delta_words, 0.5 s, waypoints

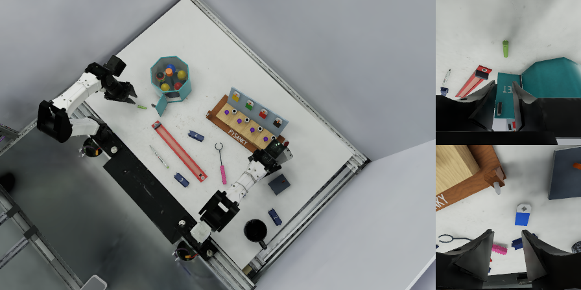R 163 1404 219, 16 98 11, 44 3 -90, 44. L -372 1384 515, 13 99 -4, 22 1 98, 27. Camera 1487, 0 98 22, 100 0 0

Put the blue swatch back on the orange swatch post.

R left 7 down 17 near 33 tipnear 6 cw 2 tipleft 8 open 1 L right 0 close 1
